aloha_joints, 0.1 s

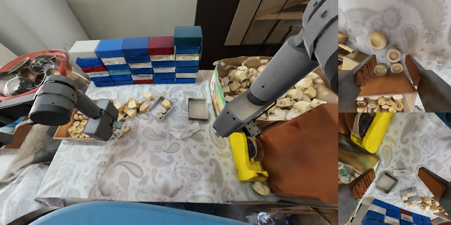R joints 49 81 -87 -64 -95 40, 383 -135 200, -1 0 -100, -64 77 1, 68. L joints -26 41 -119 -93 91 18, 383 298 58, 0 0 -100, -100 -3 0, 44. Base. Head 7 60. Camera 227 9 541, 49 11 -87, 13 -99 -5
[-0.457, 0.715, -2.078, -1.620, 1.593, 0.319, 0.65, 0.861, 1.409, -1.526, -1.110, -1.659, 0.696, 1.00, 0.000, 0.000, 0.000, 0.127, 1.049]

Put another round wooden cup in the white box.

[-0.456, 0.675, -2.111, -1.620, 1.593, 0.261, 0.66, 0.861, 1.409, -1.526, -1.110, -1.659, 0.696, 1.00, 0.000, 0.000, 0.001, 0.126, 1.046]
